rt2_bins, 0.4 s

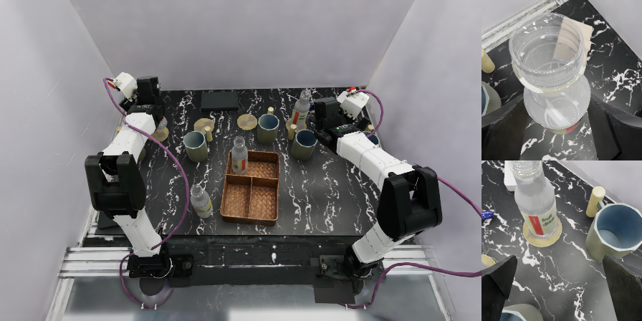R 444 -307 181, 65 -67 -35, -71 -70 1, 90. L 512 406 186, 64 62 -45, 76 -61 23, 59. Camera -98 44 853, 50 1 -86, 1 -100 -1

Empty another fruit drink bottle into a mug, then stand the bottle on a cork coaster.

0 128 128 128 128 128 128 0 133 128 111 155 140 128 206
